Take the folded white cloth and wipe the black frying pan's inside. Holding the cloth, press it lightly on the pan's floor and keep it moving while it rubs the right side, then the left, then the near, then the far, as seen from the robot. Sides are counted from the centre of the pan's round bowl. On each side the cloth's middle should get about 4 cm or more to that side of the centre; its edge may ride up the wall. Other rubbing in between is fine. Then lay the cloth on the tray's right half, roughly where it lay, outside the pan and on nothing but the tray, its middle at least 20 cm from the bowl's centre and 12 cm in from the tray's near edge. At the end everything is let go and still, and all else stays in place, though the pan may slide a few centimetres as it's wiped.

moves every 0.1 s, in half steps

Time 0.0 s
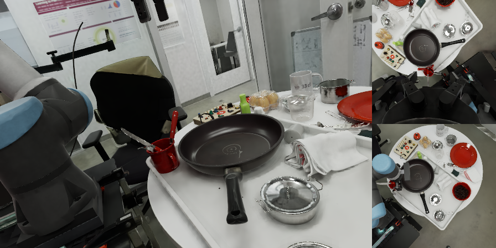C520 R488487374501600502469502405085

R514512496500496500500
R526524495498494501500
R552546490496488502500
R566560486496484502500
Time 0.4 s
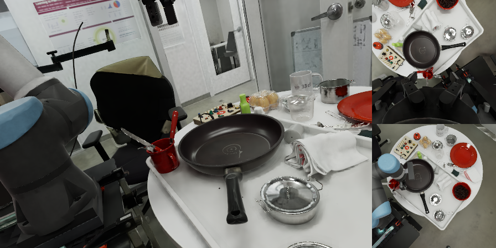C520 R494491372501600501473501404085

R586580481498478501500
R594588480500476500500
R599594478501474502494
R599594478499474503494
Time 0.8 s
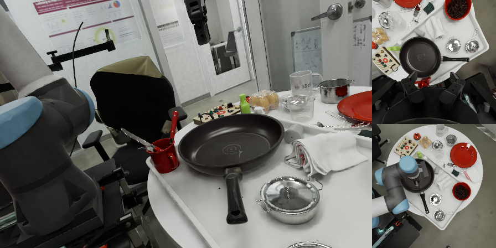C520 R512506369501600501488501401082

R599596478499474503493
R600594479500474500500
R599592478501474502500
R599590478501474502500
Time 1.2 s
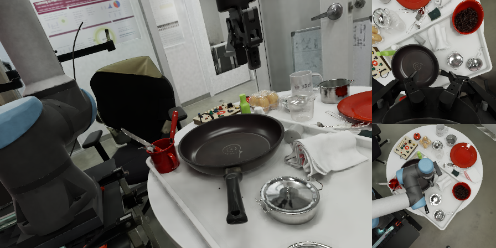C520 R531523365501600501505501400078

R601592477499476503500
R599592478500476500500
R594598480500476500495
R588600481500478500495
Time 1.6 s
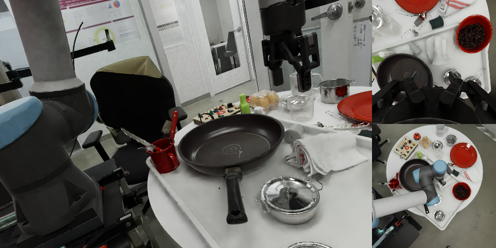C520 R549540361501600501521500402075

R568600485501482502494
R552596488501488502500
R527576492501492502500
R513560494
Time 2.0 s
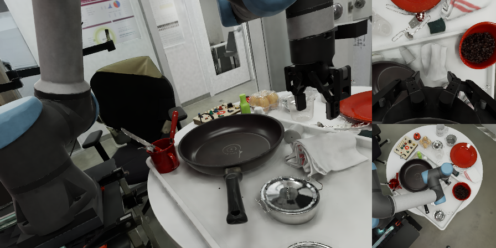C520 R558555360500600501528501404072

R501530497
R499516498
R497504499
R497506499
R496506500
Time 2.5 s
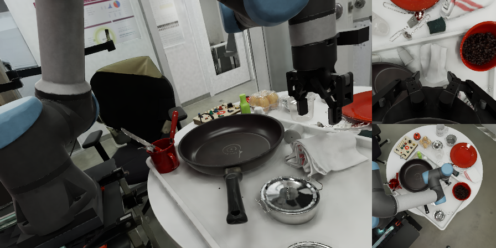C520 R559557359500600501528501404072

R496506500
R497502499
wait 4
R497516499
R499532498
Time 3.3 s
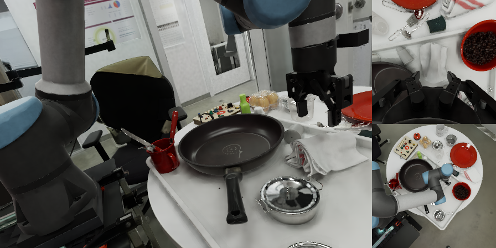C520 R558559359500600501528501404072

R499552498
R499562498
R497564499
R500558500
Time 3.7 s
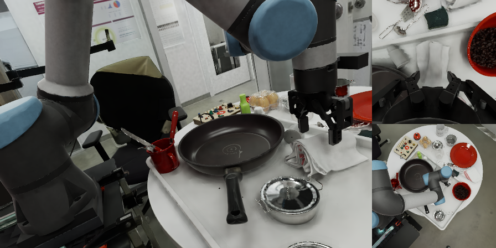C520 R558569359500600501528501404072

R500544500
R500534500
R498518501500500500460
R500508500500500500460
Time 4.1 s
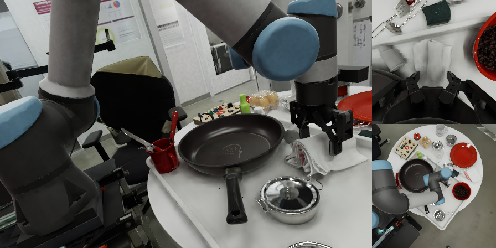C520 R558575359500600501528501404065

R498500501500500500460
R498500501500500500460
R500500500500500500460
R500500500500500500469
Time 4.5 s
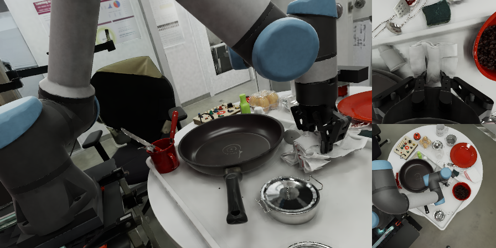C520 R558575359500600501528501404028

R498500501500500500472
R500500500500500500472
R500500500500500500472
hold
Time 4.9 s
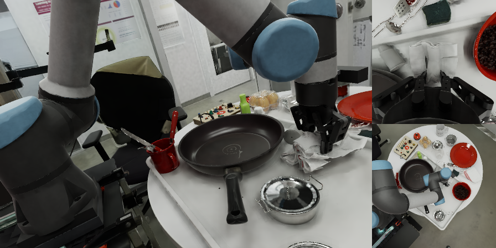C520 R558575359500600501528501404028

hold
hold
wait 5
R500482500
R500464500
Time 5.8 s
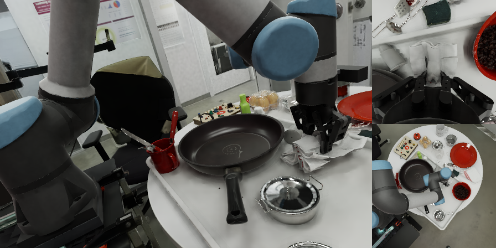C520 R558574359500600501528501404028

R500430500
R503408501
R493390510
R482388519
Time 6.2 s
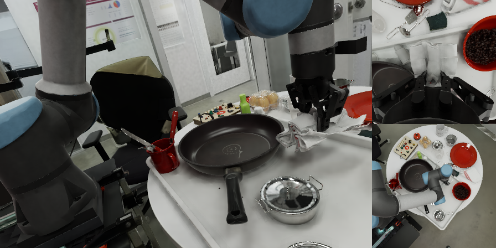C520 R557559360499600501528501404028

R448424545
R422460565
R404490580
R407492581
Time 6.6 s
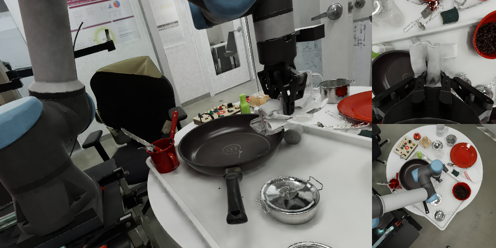C520 R543552371499600501528501404028

R405498582
R404498580
R412498572
R420498566
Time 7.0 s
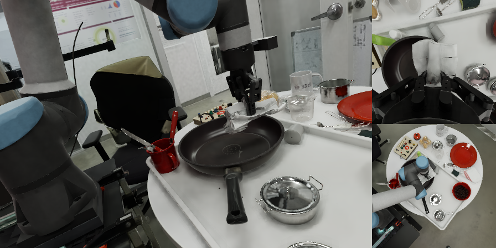C520 R526552385499600501528501404028

R440498551
R456498539
R480496518
R491496509
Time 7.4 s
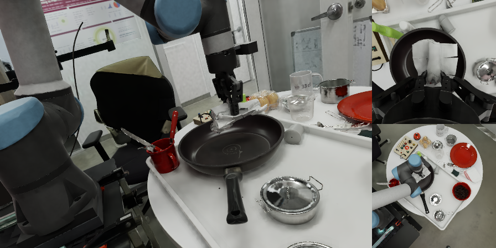C520 R519552391500600501528501404028

R500496500
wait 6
R498518501
R498538501
R496568500
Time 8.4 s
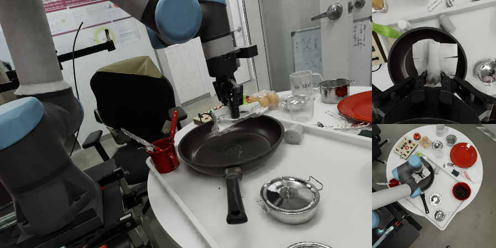C520 R519556391500600501528501404028

R496584500
R496588500
R497580499
R497564499
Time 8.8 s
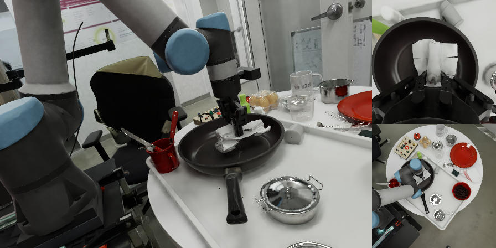C520 R518568391501600501528501404028

R497554497
R501532487
R503520477
R496508467
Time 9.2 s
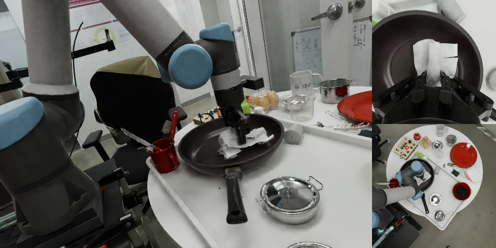C520 R519575389501600501528501404028

R490508463
R471506460
R459506461
R442504478
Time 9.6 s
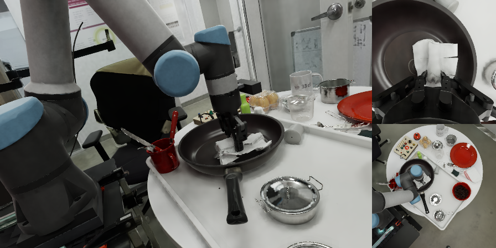C520 R514575382501600501528501404028

R439504492
R448502521
R461502539
R486502557
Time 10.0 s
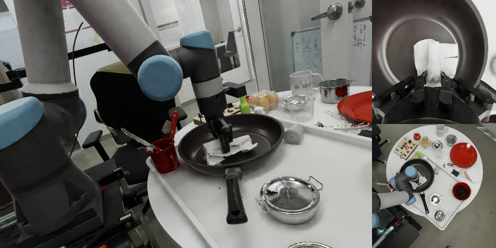C520 R506575386501600501528501404028

R504504557
R523504557
R529504555
R532502556
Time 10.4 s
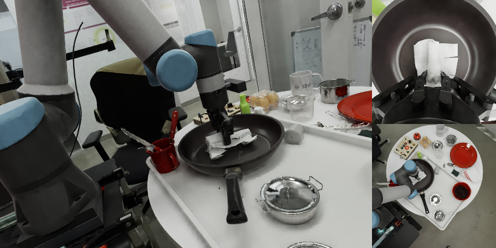C520 R510575396501600501528501404028

R528504558
R511504559
R496506561
R469504544
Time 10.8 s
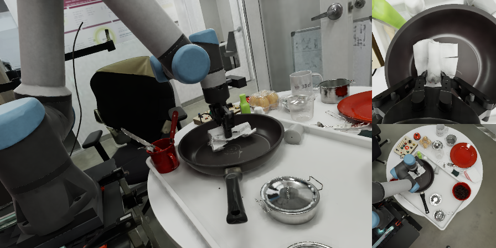C520 R512575407501600501528501404028

R454504529
R441504500
R441504485
R445502465
